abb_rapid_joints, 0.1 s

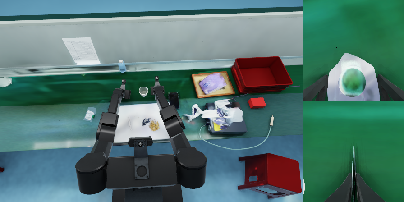R joints -47 -2 24 -34 -19 -13 49, 655 -114 -4, 50 1 -86, 3 -100 0, 7. L joints 43 -2 -14 41 10 -7 -53, 639 141 -4, 48 -13 -87, -26 -97 1, 71. Camera -90 -30 1234, 47 -3 -88, -5 -100 0
T_ROB_R: MoveAbsJ [-47.3,-2.0,23.8,-33.7,-18.9,-13.4,48.8], vmax, fine, tool0;
T_ROB_R: g_MoveTo 7.1;
T_ROB_L: MoveAbsJ [43.1,-1.6,-13.8,40.7,10.0,-7.5,-52.6], vmax, fine, tool0;
T_ROB_L: g_MoveTo 71.5;

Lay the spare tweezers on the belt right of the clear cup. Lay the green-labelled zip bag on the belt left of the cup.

T_ROB_R: MoveAbsJ [-47.4,-2.1,24.0,-33.3,-18.7,-13.5,49.0], vmax, fine, tool0;
T_ROB_R: g_MoveTo 22.0;
T_ROB_L: g_MoveTo 89.9;
